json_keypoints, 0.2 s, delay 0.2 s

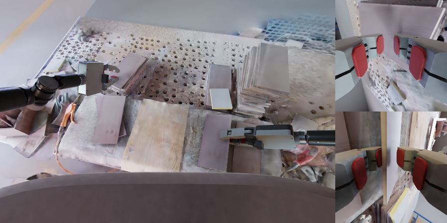R 325 -255 42, 22 76 -61, 16 59 79, 31. L 694 301 56, 69 -23 -68, -64 23 -73, 31. Base. Camera 79 -3 760, 47 1 -88, 0 -100 -1
{"right": {"points": [298.2, -346.6, 115.5, 320.5, -270.4, 22.1, 328.8, -240.6, 62.1]}, "left": {"points": [611.2, 328.8, 138.6, 677.7, 306.8, 37.9, 710.4, 295.0, 74.9]}, "base": [0.0, 0.0, 0.000]}

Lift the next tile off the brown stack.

{"right": {"points": [286.6, -382.5, 112.3, 306.8, -310.4, 13.0, 317.9, -271.9, 64.8]}, "left": {"points": [581.3, 345.3, 139.2, 647.2, 323.4, 37.8, 681.3, 311.2, 76.5]}}
